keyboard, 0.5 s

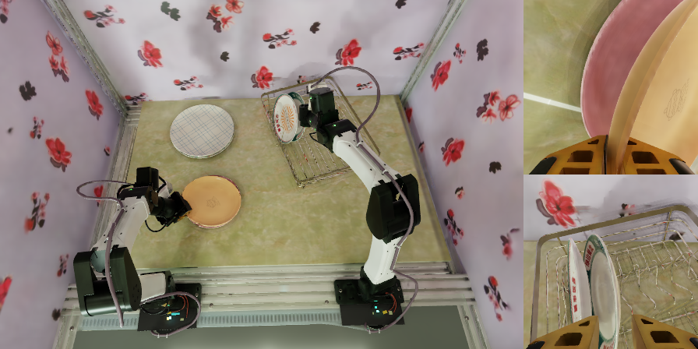R 142 766 647, -11 56 82, 99 5 11, 19. L -258 911 349, 39 90 21, 74 -44 51, 6. Camera 982, -1 88 47, 100 2 0

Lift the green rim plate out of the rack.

R> a3 f19 w20 k3 L> a1 f19 i1 l1 x6
